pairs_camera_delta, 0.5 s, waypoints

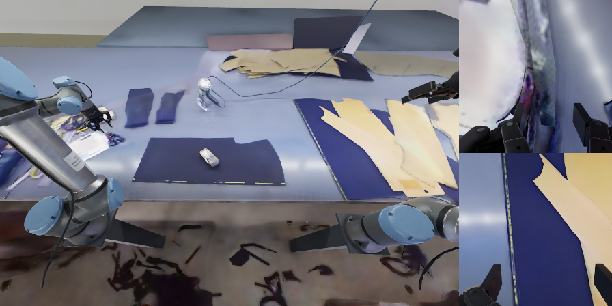R 665 -185 551, 2 12 99, 100 2 -2, 87. L -769 -151 961, -1 57 82, 47 -72 51, 50. Camera 770, 1 -57 -82

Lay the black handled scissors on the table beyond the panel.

L: position x=+0 y=+22 z=+29 rotation rx=+0.0 ry=+0.0 rz=-0.1 grip=-1
